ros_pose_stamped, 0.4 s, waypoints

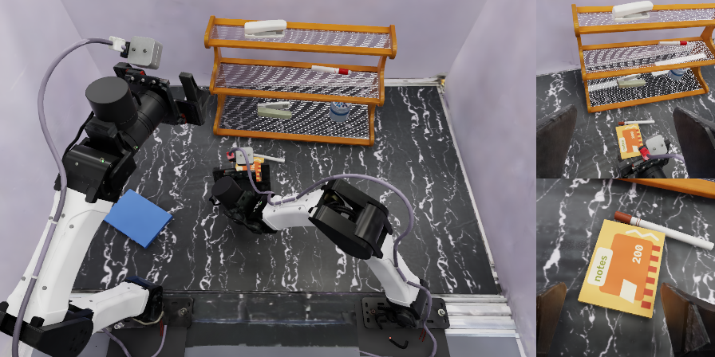R 358 92 49, 94 8 -33, 9 -100 2, 91. L 324 176 428, 93 -34 -11, -33 -94 12, 92. Camera -189 4 946, 52 2 -86, 1 -100 -2
right_pose: {position: {x: 0.3582, y: 0.0919, z: 0.0491}, orientation: {x: -0.813, y: -0.043, z: -0.580, w: 0.019}}
right_gripper: {position: 0.0912}
left_pose: {position: {x: 0.3239, y: 0.1763, z: 0.4281}, orientation: {x: 0.739, y: -0.085, z: 0.650, w: 0.156}}
left_gripper: {position: 0.0918}

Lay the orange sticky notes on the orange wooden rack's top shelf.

right_pose: {position: {x: 0.3611, y: 0.0872, z: 0.0434}, orientation: {x: -0.802, y: 0.035, z: -0.595, w: -0.040}}
right_gripper: {position: 0.0918}
left_pose: {position: {x: 0.3238, y: 0.1764, z: 0.4285}, orientation: {x: 0.739, y: -0.085, z: 0.650, w: 0.156}}
